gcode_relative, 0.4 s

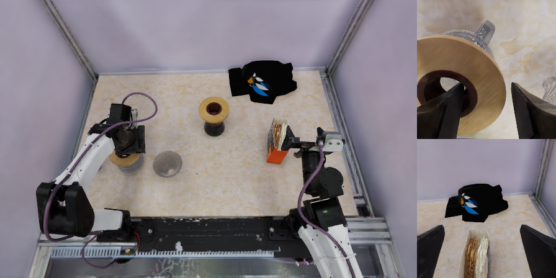R 243 -298 284, 98 -5 19, -4 -100 -7, 91. L 277 279 100, 40 1 -92, 5 -100 1, 55. Camera -157 -31 955, 49 3 -87, 0 -100 -4

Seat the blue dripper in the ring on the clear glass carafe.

T2 G91 G1 X-3.0 Y-0.3 Z11.6 A0.0 B0.0 C0.0 S55.4
